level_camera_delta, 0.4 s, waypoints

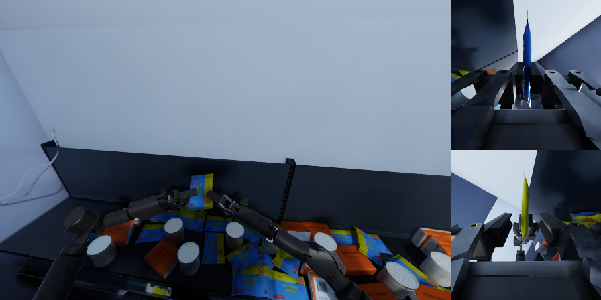R -42 376 396, -84 -12 53, 15 88 45, 45. L -111 379 416, 95 -25 17, -16 -88 -45, 8. Base. Camera 653, 0 44 90, 100 -1 0

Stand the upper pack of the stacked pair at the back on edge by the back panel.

R496500504500500499501 L500500500500500501494 B500500500
